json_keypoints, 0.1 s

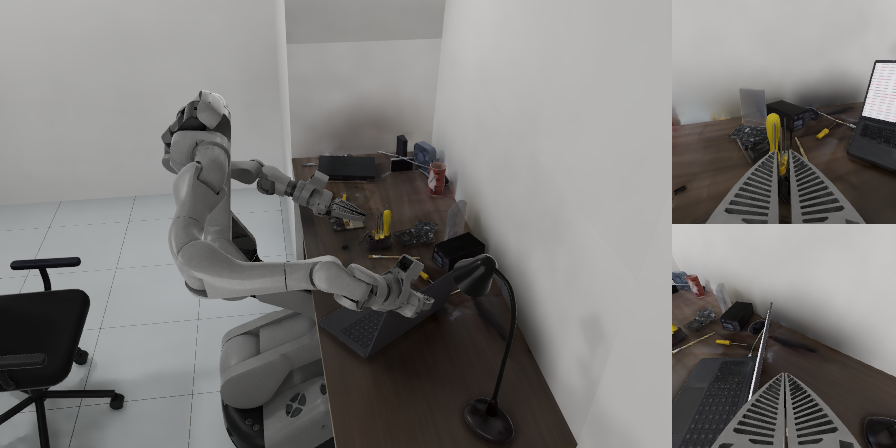R 521 -445 217, 65 45 -61, 57 -82 0, 0. L 447 115 116, 89 -33 -32, -35 -94 0, 12. Camera 122 -1543 1239, 12 82 -56, 99 -14 0
{"right": {"points": [443.0, -499.2, 290.2, 515.3, -436.9, 216.8, 526.7, -453.4, 216.7]}, "left": {"points": [340.7, 154.6, 153.5, 441.8, 99.9, 115.6, 452.9, 129.7, 115.6]}}

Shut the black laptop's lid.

{"right": {"points": [441.0, -491.0, 289.4, 514.4, -428.6, 217.2, 525.7, -445.1, 217.2]}, "left": {"points": [340.6, 154.6, 153.3, 441.6, 99.6, 115.4, 452.9, 129.9, 115.3]}}
